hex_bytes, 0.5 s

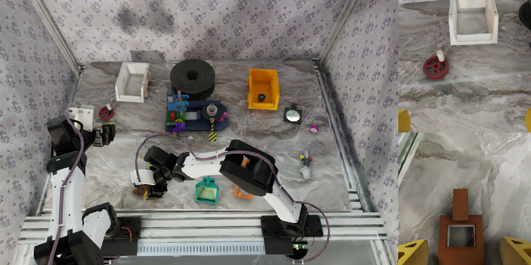R -210 934 296, -68 71 -18, -26 0 97, 50. L -354 753 461, 8 53 85, 99 1 -10, 80. Camera 947, -1 87 49, 100 1 0

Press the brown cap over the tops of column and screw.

80A80B7FE7FD8067FBA108018088017FB806809249
